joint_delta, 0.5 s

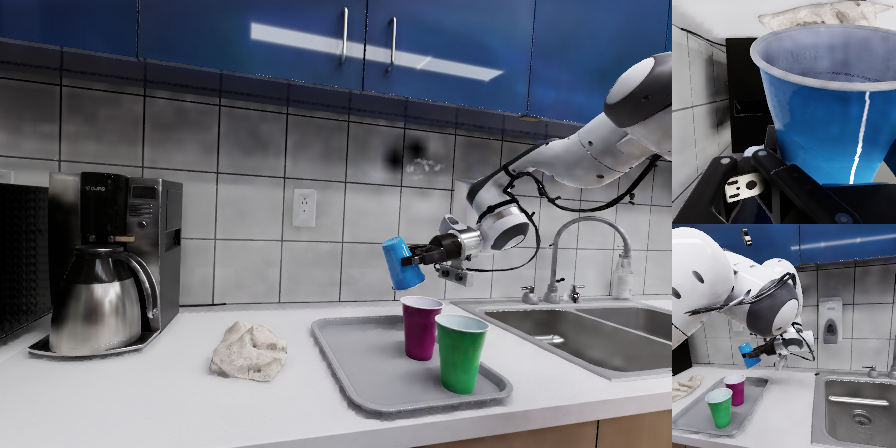R joints -42 55 37 -82 46 102 -125, 693 57 192, 4 97 -24, -100 4 0, 72. Camera -61 439 311, 96 -28 -4, -27 -96 5

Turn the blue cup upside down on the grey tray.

R499518506521490493505501
